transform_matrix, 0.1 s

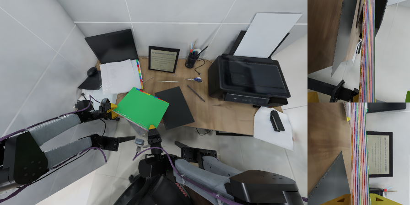R 127 -13 127, 92 35 -21, 23 -2 97, 9. L 214 223 107, 41 -89 -17, 28 -6 96, 65. Camera 102 -59 628, 33 9 -94, 11 -99 -6
right matrix: -0.333 0.227 0.915 0.127 0.938 -0.021 0.346 -0.013 0.098 0.974 -0.206 0.127; gripper: 0.009
left matrix: 0.868 0.277 0.413 0.214 0.444 -0.058 -0.894 0.223 -0.223 0.959 -0.173 0.107; gripper: 0.065

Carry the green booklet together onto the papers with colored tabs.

right gripper: 0.000
left matrix: 0.888 0.231 0.399 0.213 0.419 -0.045 -0.907 0.218 -0.192 0.972 -0.137 0.114; gripper: 0.064
